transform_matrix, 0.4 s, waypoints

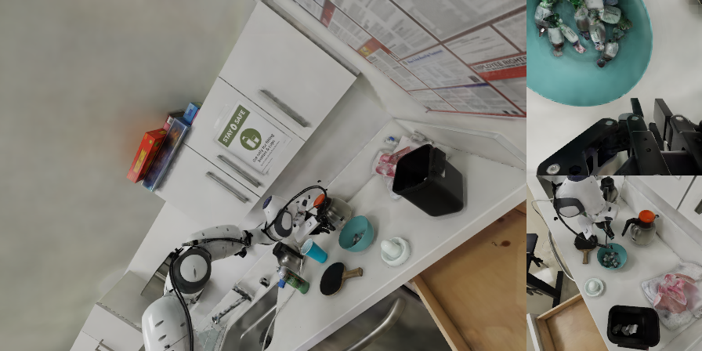R 733 83 130, 28 7 -96, -39 92 -5, 18. Camera 108 -664 597, 66 75 -7, 40 -43 -81
matrix: -0.878 -0.387 0.282 0.733 -0.383 0.921 0.069 0.083 -0.286 -0.047 -0.957 0.130; gripper: 0.018

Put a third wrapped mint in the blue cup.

matrix: -0.972 -0.188 0.137 0.764 -0.203 0.974 -0.104 -0.028 -0.114 -0.129 -0.985 0.091; gripper: 0.019
